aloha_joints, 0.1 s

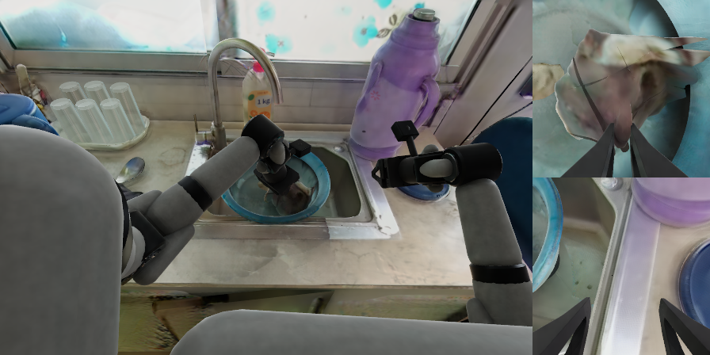R joints 4 24 6 -133 15 79 -14, 548 -228 266, 65 17 -74, 24 -97 -1, 55. L joints -24 17 -35 -102 13 80 -21, 533 21 197, 23 -30 -93, -71 -70 5, 12. Torso joints 583. Base. Camera 65 61 725, 70 1 -72, 5 -100 3
[-0.415, 0.294, -0.610, -1.780, 0.230, 1.389, -0.360, 0.13, 0.062, 0.420, 0.112, -2.326, 0.267, 1.385, -0.250, 0.61, 0.583, 0.000, 0.000, 0.000]

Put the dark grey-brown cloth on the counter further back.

[-0.385, 0.500, -0.547, -1.943, 0.362, 1.340, -0.387, 0.00, 0.062, 0.420, 0.112, -2.326, 0.267, 1.385, -0.250, 0.61, 0.583, 0.000, 0.000, 0.000]
